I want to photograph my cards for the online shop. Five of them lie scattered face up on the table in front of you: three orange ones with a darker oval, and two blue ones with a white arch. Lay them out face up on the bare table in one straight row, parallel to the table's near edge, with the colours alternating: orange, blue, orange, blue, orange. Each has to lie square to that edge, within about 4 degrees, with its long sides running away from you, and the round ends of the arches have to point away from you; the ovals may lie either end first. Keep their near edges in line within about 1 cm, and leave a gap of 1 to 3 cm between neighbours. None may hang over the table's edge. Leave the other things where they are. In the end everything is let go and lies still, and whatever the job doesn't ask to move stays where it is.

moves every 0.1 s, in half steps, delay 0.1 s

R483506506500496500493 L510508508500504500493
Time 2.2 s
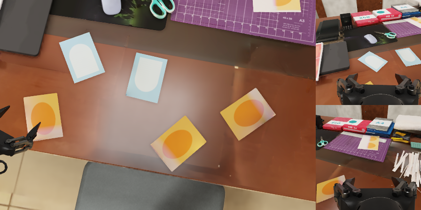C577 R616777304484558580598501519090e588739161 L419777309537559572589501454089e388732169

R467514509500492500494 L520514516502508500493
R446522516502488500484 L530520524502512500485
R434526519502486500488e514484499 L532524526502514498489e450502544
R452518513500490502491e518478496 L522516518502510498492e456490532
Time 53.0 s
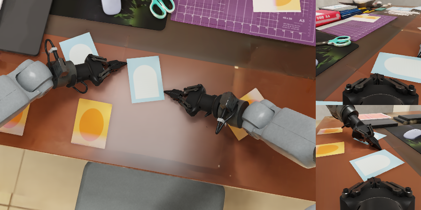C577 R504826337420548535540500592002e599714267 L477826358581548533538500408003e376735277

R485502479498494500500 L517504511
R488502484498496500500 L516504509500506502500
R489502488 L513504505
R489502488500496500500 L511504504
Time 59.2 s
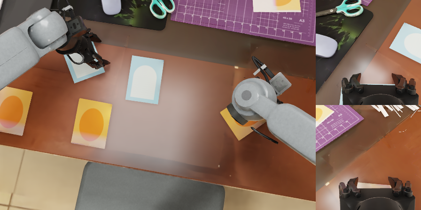C577 R582816332534590528562501422074e612707253 L461824366539591516538500407075e381719294

R508502498498508502500 L497514497e504488509
R508502500498508502500 L499516496e506486511
R510504500498508502500 L495516497
R510504500498508500500 L496512499
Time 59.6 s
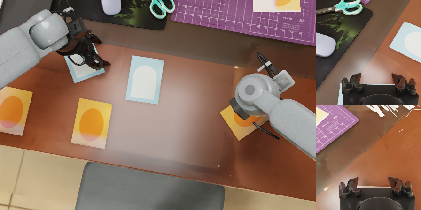C577 R584816332535590525558501418074e611707253 L461826366539591516538500407075e382718295

R506502499e497492507 L496508499
Re499492506 L495508495
L495508495
L495508495
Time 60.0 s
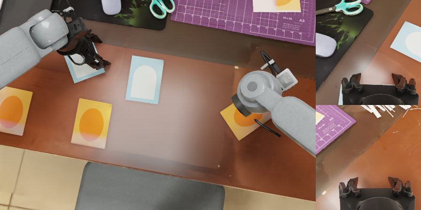C577 R585816332535591524555500417074e611706254 L461826366540590516538500407075e382718295

R498504498 L497508495
R498504498 L497508495
L495508495
L495508495
L497508495
L497508495
L492506492
L488504490502500502500
L481504488
L479504486
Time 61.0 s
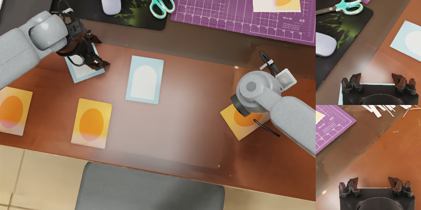C577 R585816332535591524555500417074e611706254 L460826365539590517538501407075e381717295

L474506485498506502500e490480500
L472506486498510502500e491476504
L466506485498516502500
L464504487500518502500
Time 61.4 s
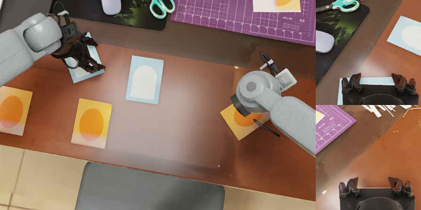C577 R585816332535591523555500417074e611706254 L457826363541590514530501405075e379714295

L463504490498518502500
L463506490498520502500
L464506494500518502500
L462504494500516502500
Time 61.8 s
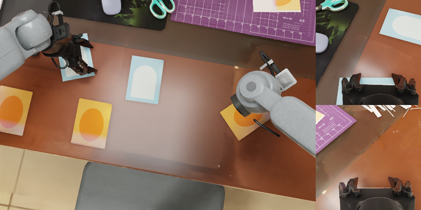C577 R585816332535591523555500417074e611706254 L452826361543590508518501402075e378712295

L466506495499514504500
L469506497499510504500
L477506497500506502500
L479506497
